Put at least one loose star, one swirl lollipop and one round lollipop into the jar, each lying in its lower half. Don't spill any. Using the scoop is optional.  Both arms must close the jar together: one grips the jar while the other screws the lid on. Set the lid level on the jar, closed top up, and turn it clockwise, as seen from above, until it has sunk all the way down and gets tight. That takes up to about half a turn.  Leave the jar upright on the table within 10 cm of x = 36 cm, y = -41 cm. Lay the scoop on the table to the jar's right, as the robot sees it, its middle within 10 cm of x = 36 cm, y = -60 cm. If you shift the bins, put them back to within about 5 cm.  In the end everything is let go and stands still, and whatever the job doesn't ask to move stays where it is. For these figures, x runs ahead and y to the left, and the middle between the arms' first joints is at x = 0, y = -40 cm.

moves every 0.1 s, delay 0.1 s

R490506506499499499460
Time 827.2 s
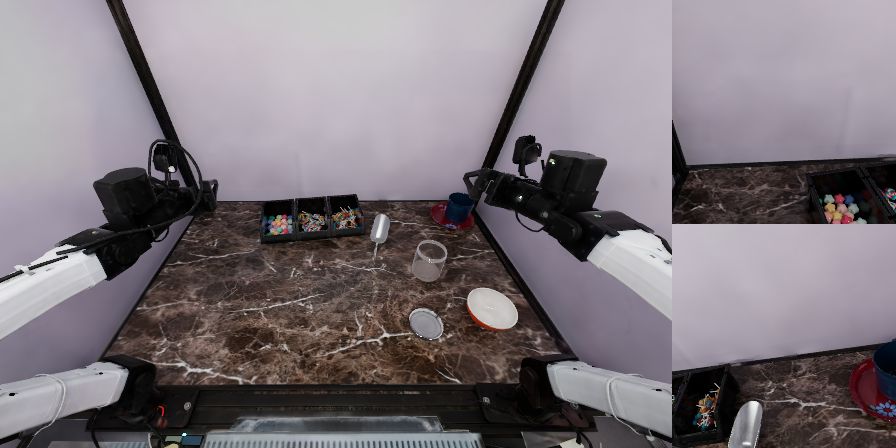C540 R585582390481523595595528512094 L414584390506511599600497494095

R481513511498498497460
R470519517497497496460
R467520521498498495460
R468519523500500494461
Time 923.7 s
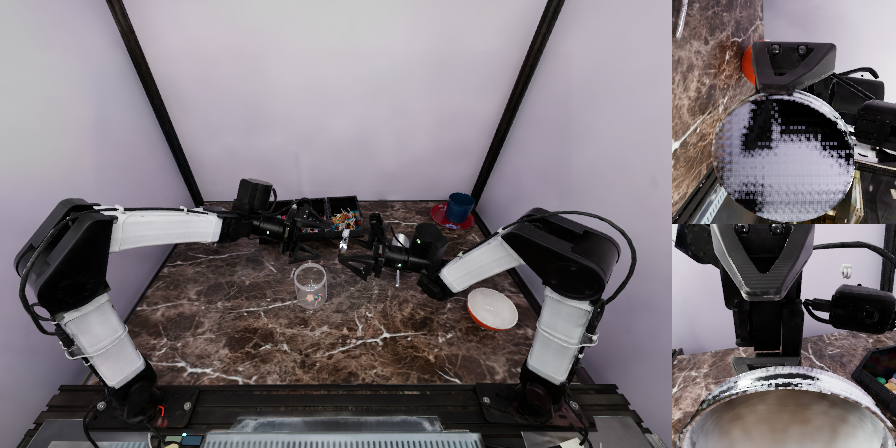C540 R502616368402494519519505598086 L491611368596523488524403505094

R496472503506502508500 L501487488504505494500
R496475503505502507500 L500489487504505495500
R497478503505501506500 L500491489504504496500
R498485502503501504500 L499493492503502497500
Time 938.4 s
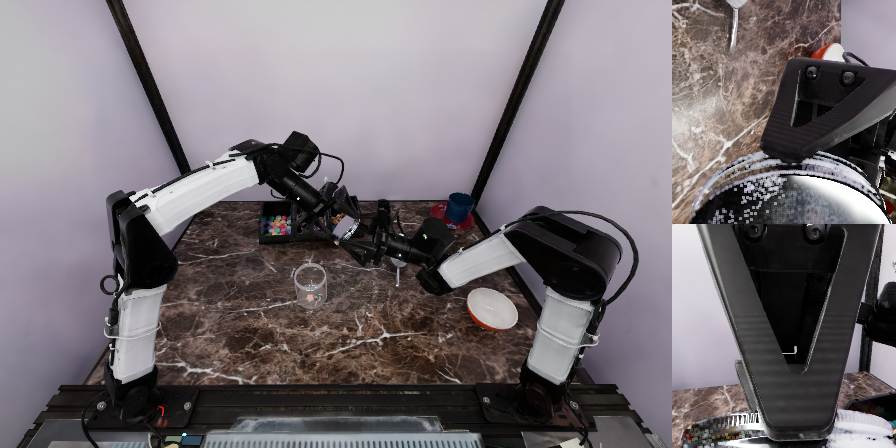C540 R503604371405480522523497597085 L503603371575564487564424491088

L500501499500500500493
L500501499500500500494
L500501499500500500493
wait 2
L500501499500500500504
hold
R500500500500500500514 L500501499500500500490
R500500499500500500510
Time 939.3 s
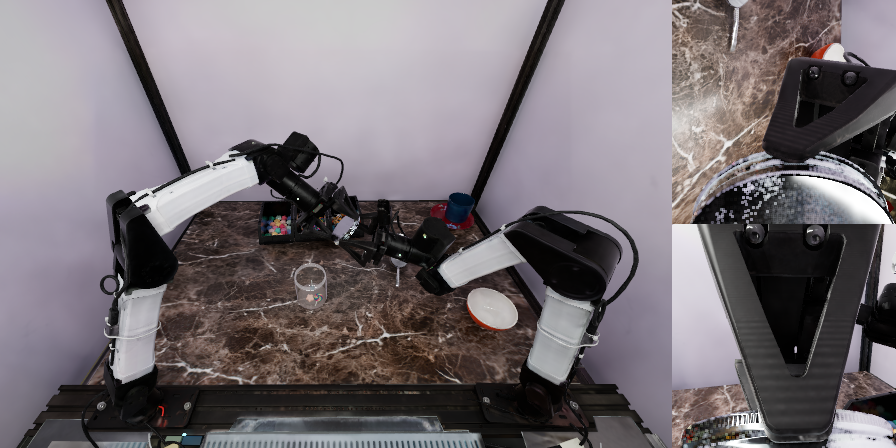C540 R503604371405480522523498597085 L503603372575564487564423491087

R500499499501500500508
L499498500
L499498500
L498498500
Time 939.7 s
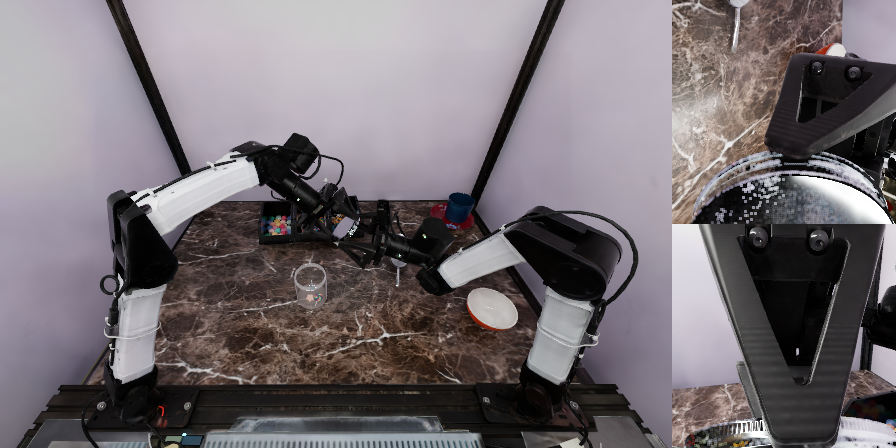C540 R503605371404480522523498597093 L503604372575564487564423491086

L498498500
L499498500
R513502497 L499498499
R526505494 L499498499
R527514486499507500500 L493495500500500501490
R524518480498513499500 L487492501501500502490
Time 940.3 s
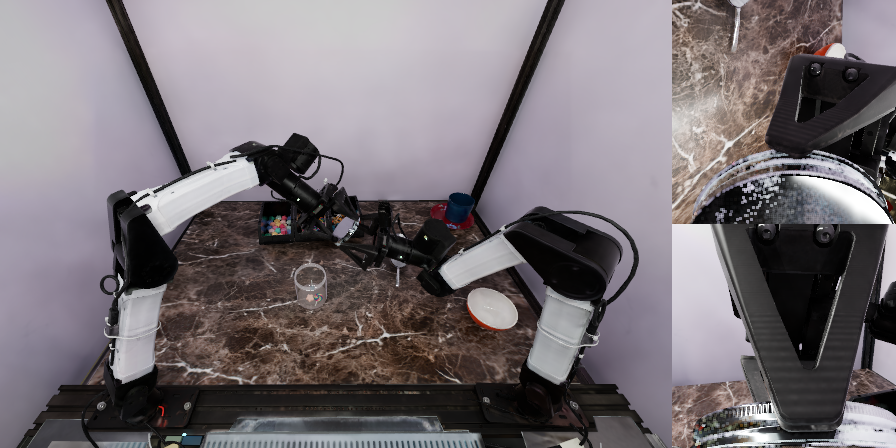C540 R505607370404481522523498597093 L503604372575564487564423491086

R507517476498520499500 L479498498502499508490
R494515477499525499500 L474503496504499512490
R489516483499530499500 L469509493506498518490
R491520491498534498500 L465514491507499521490
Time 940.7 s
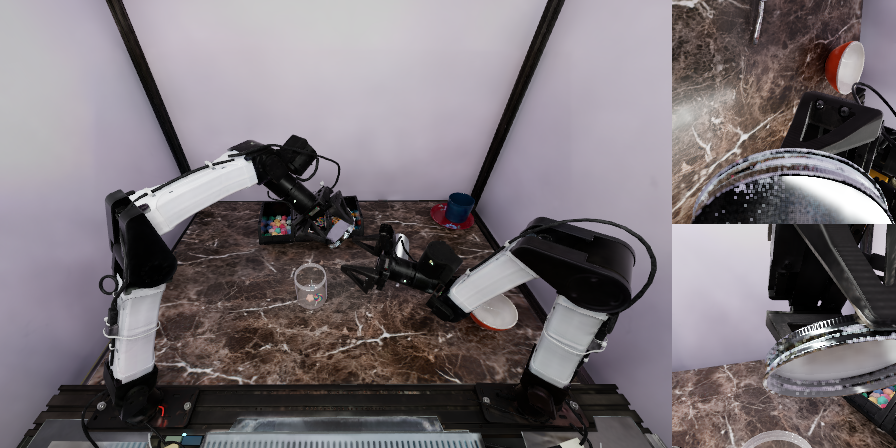C540 R504614359406486532532500595093 L499606371571570487570428493086

R495524496497537497500 L462522489507499525490
R496530499496538496500 L460529488507499527490
R497532500495539496500 L462536487506499529490
R497527501496539497500 L466538486506499530490
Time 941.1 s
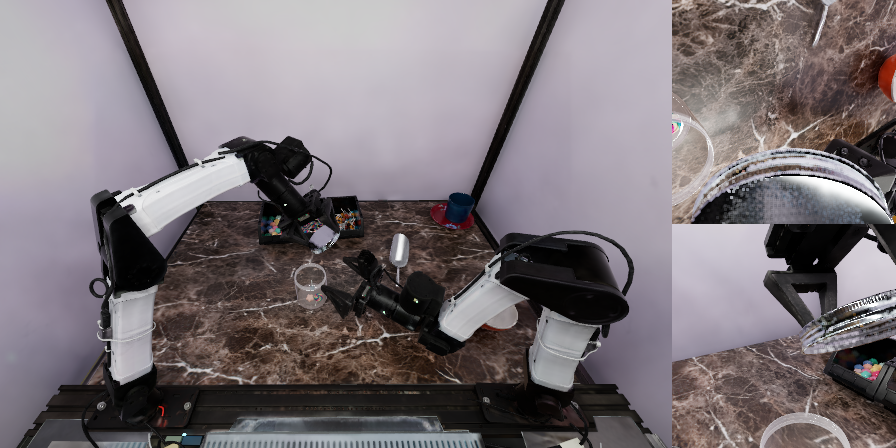C540 R496622351416492553554499584093 L489611369555583494583444492086

R496520505498539499500 L472538490506499530490
R498520506498539500500 L476539493506499529490
R499525509497538500500 L482540497506498528490
R500530510496538500500 L486546499504497529490
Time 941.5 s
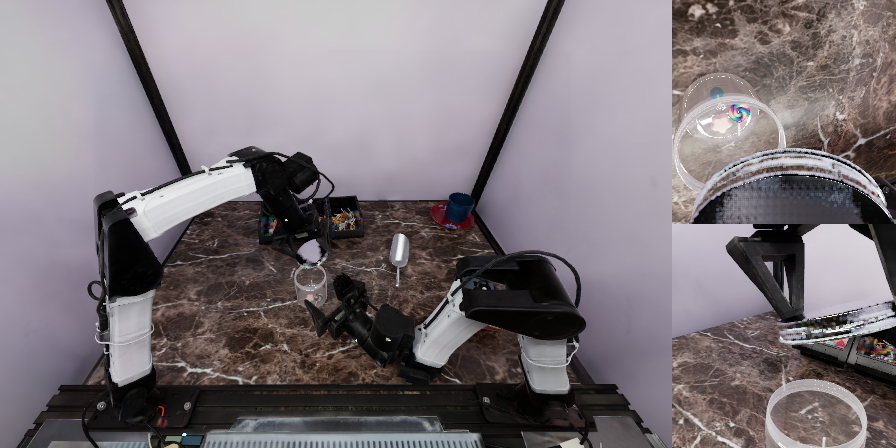C540 R488631347437496578578497563093 L483620366532595501594469489086

R500533512496536500500 L489546500502496526490
R501533512496533499500 L491543501501496524490
R505529511497527497500 L491530502501497518490
R506526509497523496500 L492518501501498513490
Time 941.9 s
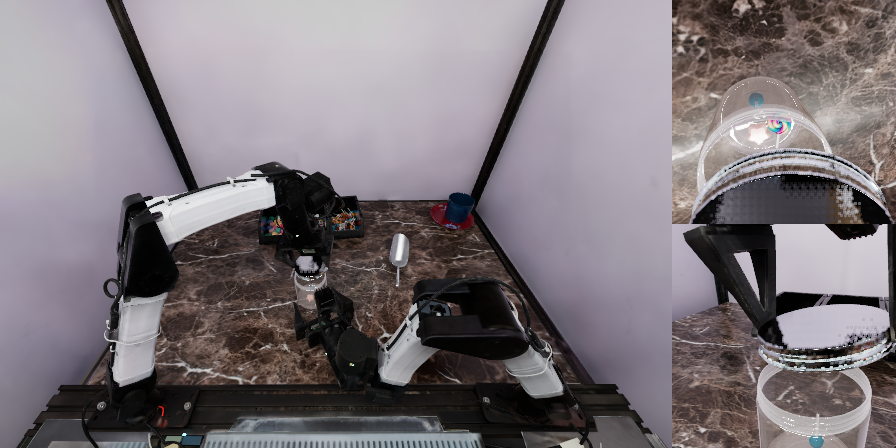C540 R484639348458497591591500542093 L482630366515599503598486490086

R505523507498520497500 L494510501500499508490
R503522505498517497500 L495507500500499506490
R503522504498515496500 L497507499499499506490
R505518503498511495500 L497507499499499506490
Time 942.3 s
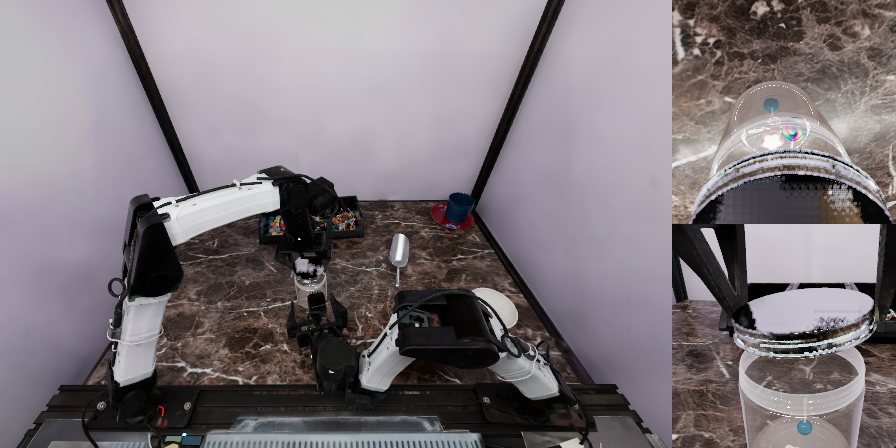C540 R483644350474498597597501526093 L481632366511599505599490491086

R504514503498510496500 L497507498499500505490
R503514502498509496500 L498506499499500505490
R501516502498509496500 L498504498499500503490
R501518501498508496500 L499502499
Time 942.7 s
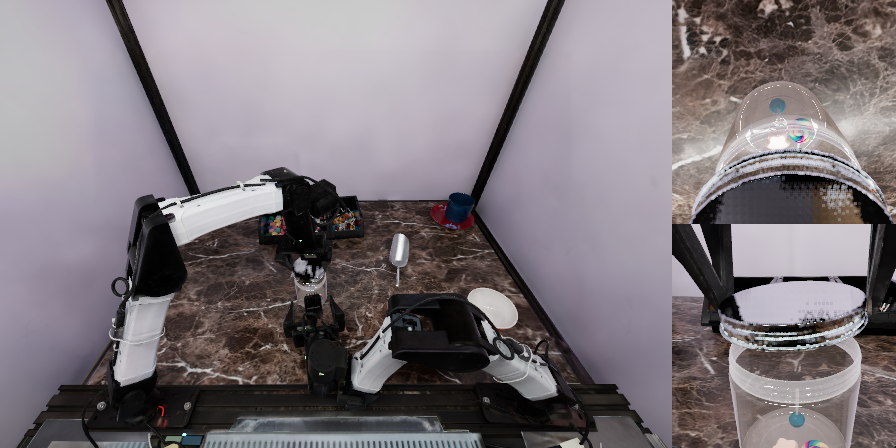C540 R482646350482499598598500518093 L480633366507600504599493492086

R502517501498507496500
R504514501499506497500
R504510501499505498500
R505509500499504499500
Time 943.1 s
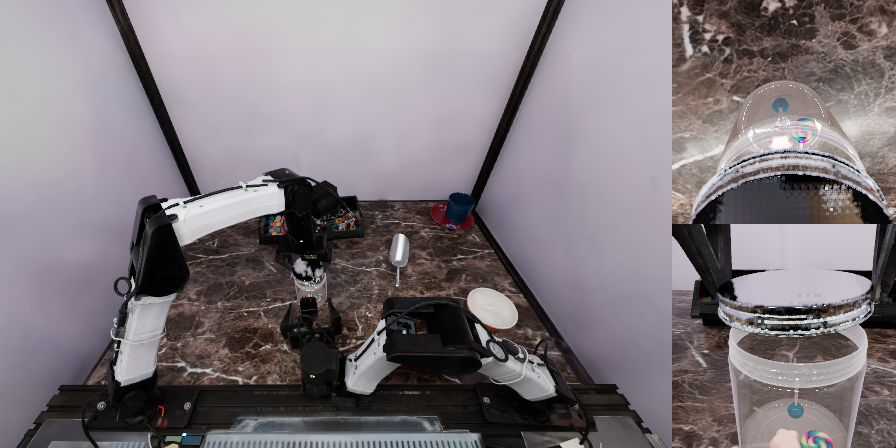C540 R481648351486500599599498514093 L480633366506600504600494492086

R505507500499503499500
R504507500
R503506500
R502505500
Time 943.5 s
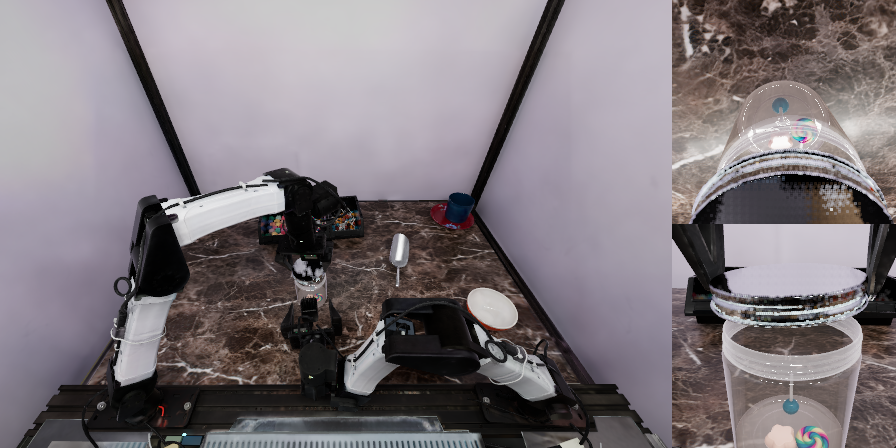C540 R482649351488501599599498512093 L480633366506600504600494492086

R501504500
R501502500
hold
hold
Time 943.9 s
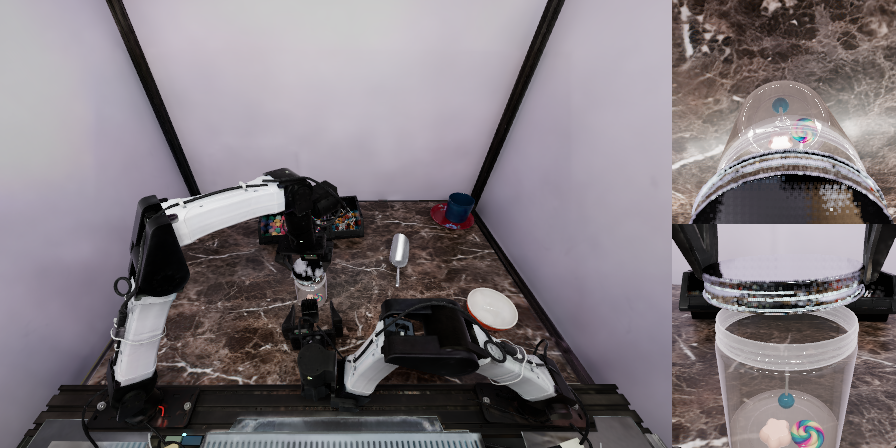C540 R483651351489501599599497511093 L480633366506600504600494492086

hold
R498505509
R497511518
R496511518
R497508523
R497502525
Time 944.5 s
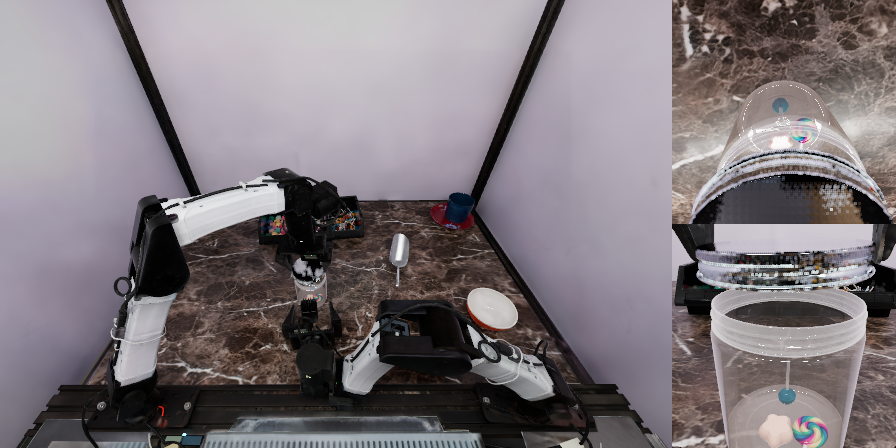C540 R482654353491502600599496510093 L480633366506600504600494492086

R494498524
R494498519
R495501516
R495501514
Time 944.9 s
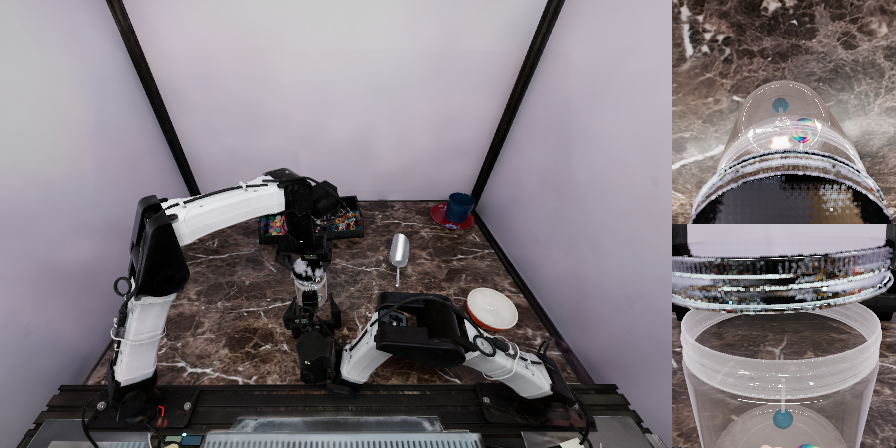C540 R482654359492501600600497508093 L480633366506600504600494492086

R495501514
R495501514
R496500514
R497500516
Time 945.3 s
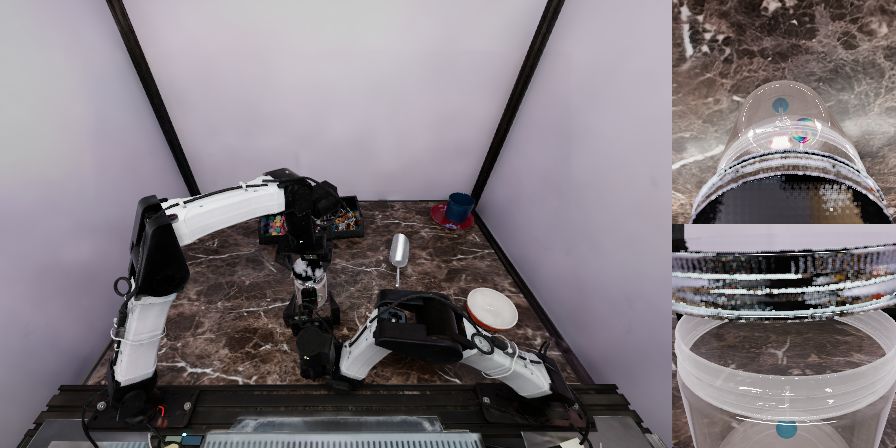C540 R481654361491502600600497509093 L480633366506600504600494492086

R497500514
R496500510
R496500507
R497500505
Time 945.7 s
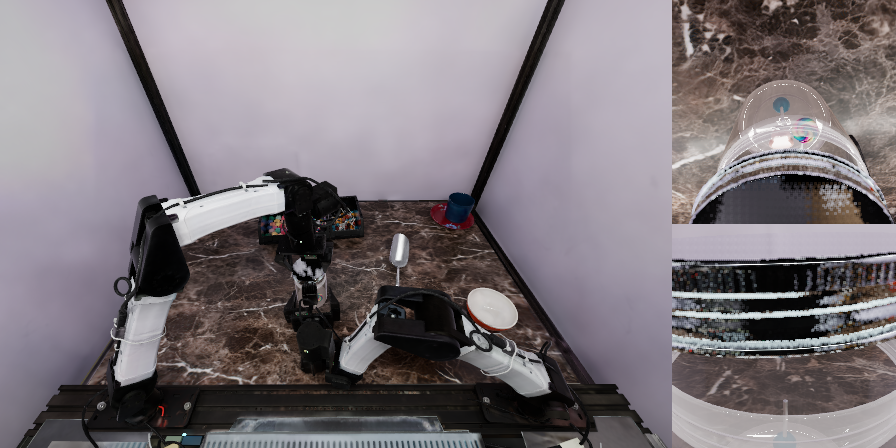C540 R481654364491502600600497509093 L480634366506600504600495492086

R498500506
R498499505
R498499504
R499499503
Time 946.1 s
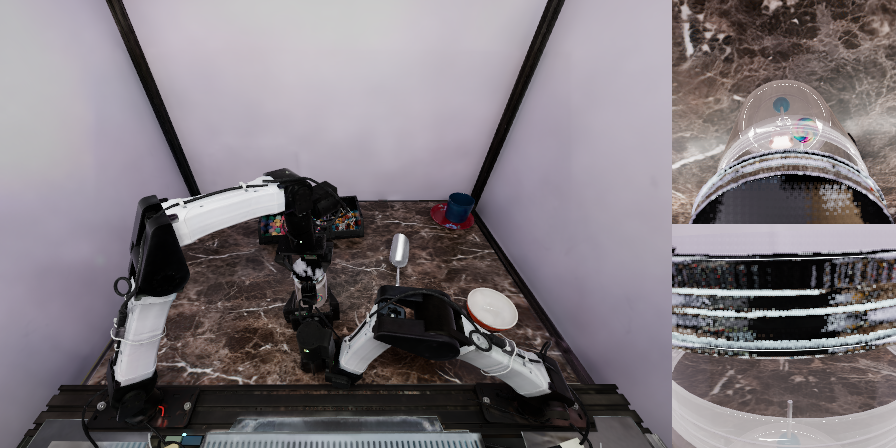C540 R481654364490502599599497510093 L480634366506600504600495492086

R499499502
hold
hold
hold
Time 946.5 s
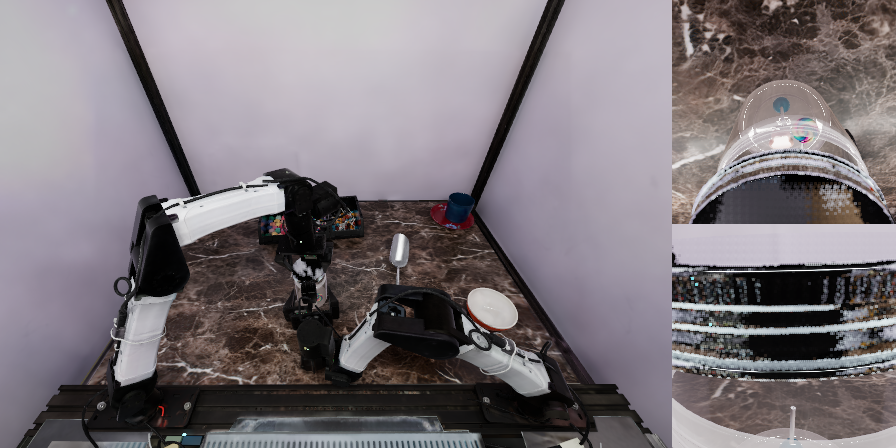C540 R480654365489502599599497511093 L480634366506600504600495492086

hold
R501500500500500500460
R501500500500500500460
R501500500500500500460
R501500500500500500460
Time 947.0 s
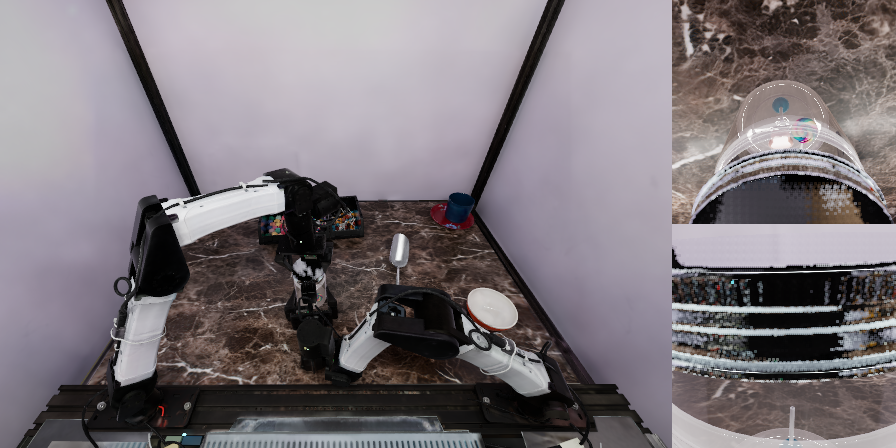C540 R480654365489502599599497511085 L480634366506600504600495492086

R501500500500500500460
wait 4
L498503498
L495509495
L496513496
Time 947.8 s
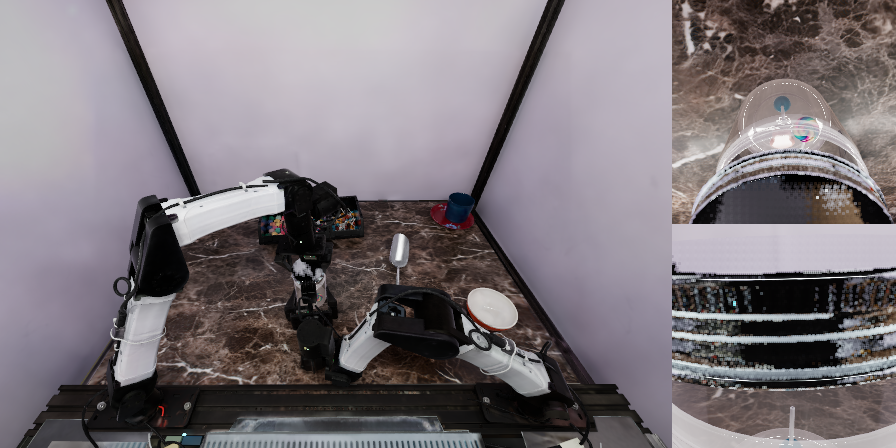C540 R480654365489502599599497511085 L479634365505600503600495492086

L502512500
L507509505502497497490
L508509505502493498490
L506510504500486498490
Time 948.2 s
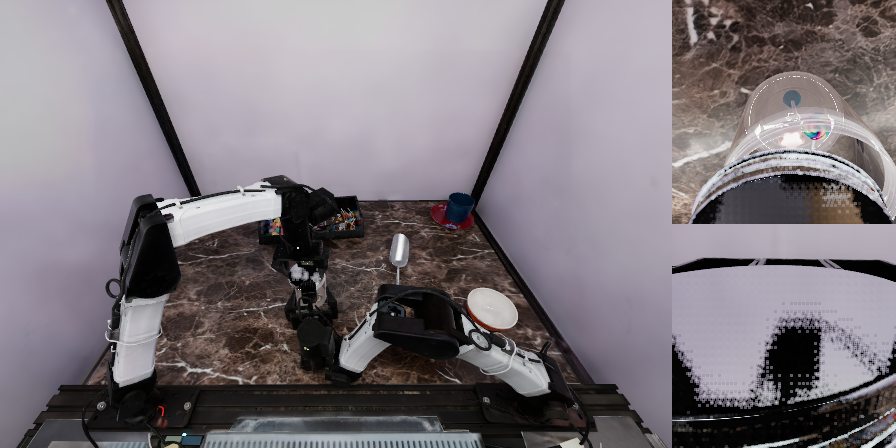C540 R480654365489502599599497511085 L478637364505600503600495493086

L505510503499480499490
L504511502498476499490
L503511502498474500490
L504513502497474500490
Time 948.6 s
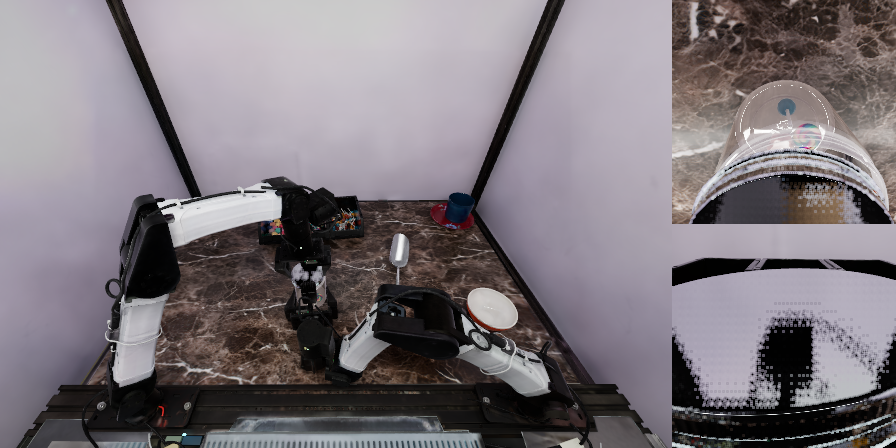C540 R480654365489502599599497511085 L479637365507600505599493509086

L504513503496473501490
L505515503496474502490
L506517504495474503490
L507517505495475504490
